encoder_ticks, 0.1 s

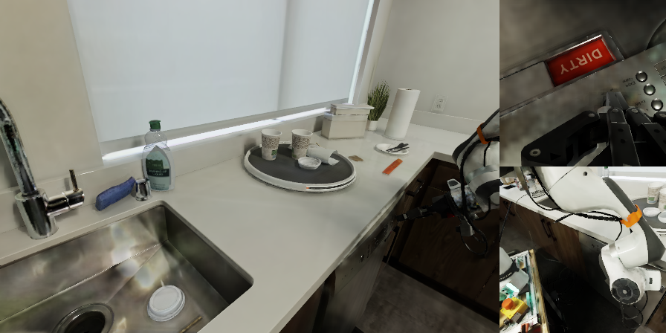R joints -18 40 -17 -113 90 126 -111, 586 -236 -91, 59 46 -66, -23 89 40, 0. Camera 136 566 420, 83 -36 -42, -38 -92 5
1840,2503,1853,765,3074,3476,782,0

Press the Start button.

1836,2508,1853,773,3056,3456,789,0
